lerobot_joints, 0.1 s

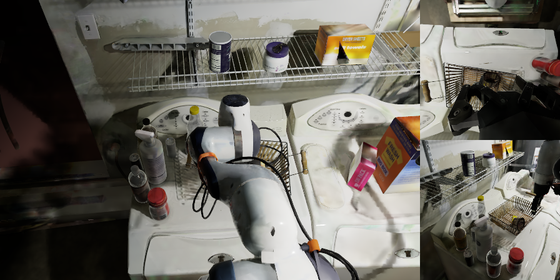R joints 0 -31 -1 -145 -2 113 2, 375 -13 195, -1 -2 -100, 2 100 -2, 88. Camera -237 114 1102, 65 -6 -76, -9 -100 1
{"j1.pos": 0.0, "j2.pos": -31.2, "j3.pos": -1.3, "j4.pos": -144.5, "j5.pos": -2.0, "j6.pos": 112.7, "j7.pos": 1.6, "grip.pos": 100}

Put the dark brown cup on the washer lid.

{"j1.pos": -1.2, "j2.pos": -20.9, "j3.pos": -2.2, "j4.pos": -140.5, "j5.pos": -1.5, "j6.pos": 118.6, "j7.pos": 3.9, "grip.pos": 100}
